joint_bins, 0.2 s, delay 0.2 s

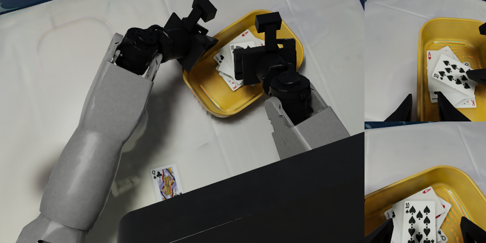R joints 22 -5 6 125 -22 -53 -28, 450 -207 105, 72 -10 -69, -14 -99 -1, 76. L joints 16 18 -41 -97 2 44 44, 505 -120 98, 16 -75 -65, -95 -30 11, 30. Camera 158 54 990, 21 -7 -97, -32 -95 0

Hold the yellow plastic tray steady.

128 123 130 128 122 129 124 216 129 128 128 129 128 127 129 84
